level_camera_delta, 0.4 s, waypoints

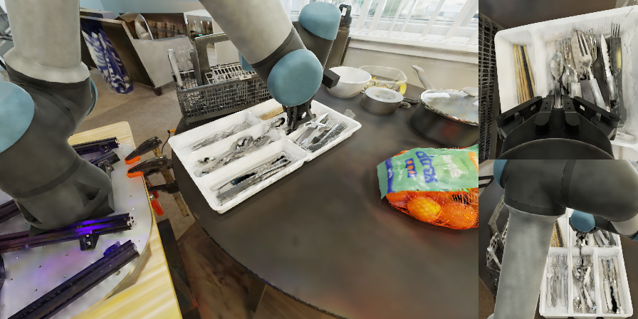R 158 347 515, 3 97 25, 53 20 -82, 11. Camera 382, -2 70 71, 100 3 0

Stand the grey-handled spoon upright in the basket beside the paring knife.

R500496498499500500507
